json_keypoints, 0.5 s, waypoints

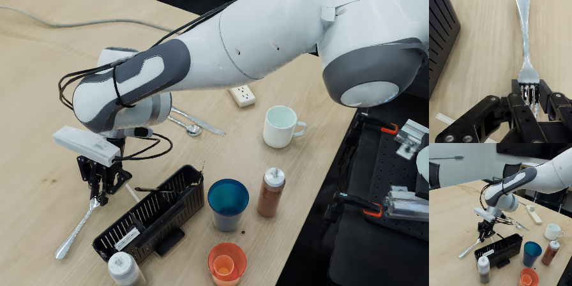R 706 336 39, 2 56 -83, 100 -5 -1, 25. Camera 302 597 782, 24 -55 -80, -92 -40 0
{"arm": {"points": [702.9, 268.7, 138.5, 683.4, 337.4, 39.5, 728.1, 335.1, 39.2]}}

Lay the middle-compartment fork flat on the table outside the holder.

{"arm": {"points": [707.1, 269.1, 119.4, 700.5, 338.4, 21.2, 720.5, 337.4, 21.2]}}
